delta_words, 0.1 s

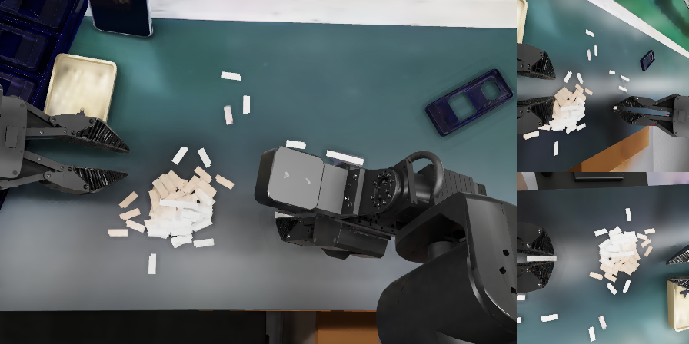R 72 818 102, -40 91 8, 19 0 98, 5. L -113 798 158, 82 58 -3, -5 1 -100, 21. Camera 850, 5 98 18, 100 -5 0

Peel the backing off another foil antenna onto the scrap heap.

R away 2 ccw 1 tipleft 2 close 5 L right 13 down 1 near 8 tipnear 1 tipright 1 open 1
